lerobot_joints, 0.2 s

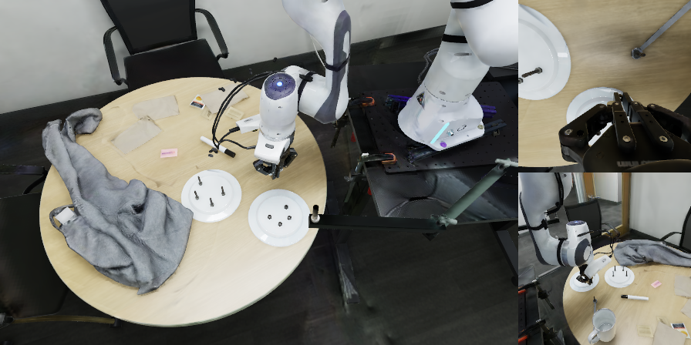R joints -17 42 6 -137 -59 178 -59, 416 12 78, 1 3 -100, -97 -26 -1, 11. Camera 546 524 925, -9 -53 -85, -99 16 0
{"j1.pos": -16.7, "j2.pos": 41.5, "j3.pos": 6.0, "j4.pos": -137.3, "j5.pos": -59.2, "j6.pos": 178.0, "j7.pos": -59.0, "grip.pos": 13}

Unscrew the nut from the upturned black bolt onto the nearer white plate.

{"j1.pos": -9.0, "j2.pos": 39.6, "j3.pos": 6.4, "j4.pos": -137.3, "j5.pos": -51.4, "j6.pos": 175.2, "j7.pos": -44.8, "grip.pos": 0}
